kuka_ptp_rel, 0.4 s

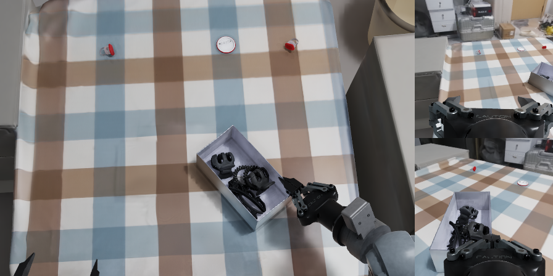R joints -64 64 14 69 11 5 -28, 467 -179 58, 68 51 -52, 60 -80 0, 2. L joints 109 -69 -26 -123 -13 14 -7, 304 204 217, 81 -12 -57, -15 -99 -2, 101. Camera 110 -14 1171, 38 -2 -93, -5 -100 0

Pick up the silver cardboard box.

R: PTP_REL {A1 -3.29, A2 -2.52, A3 2.01, A4 9.10, A5 1.49, A6 -5.95, A7 0.28}
R: GRIP(0.0)
